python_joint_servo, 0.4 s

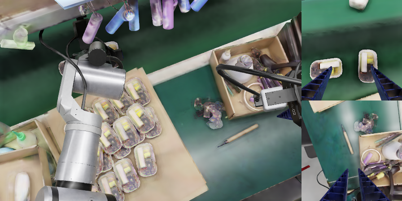R joints -57 -87 67 -142 -72 64 -93, 227 -211 156, 5 20 -98, 97 -23 0, 23. L joints -44 20 -25 -66 17 54 65, 580 140 54, 64 -9 -77, -15 -99 0, 86. Camera 146 146 879, 29 -12 -95, -38 -93 0
right.servo_j([-0.995, -1.521, 1.169, -2.486, -1.262, 1.117, -1.626])
right.gripper.move(0.023)
left.servo_j([-0.770, 0.356, -0.441, -1.150, 0.290, 0.937, 1.136])
left.gripper.move(0.086)

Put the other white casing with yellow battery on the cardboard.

left.servo_j([-0.728, 0.426, -0.391, -1.142, 0.317, 0.907, 1.135])
left.gripper.move(0.103)
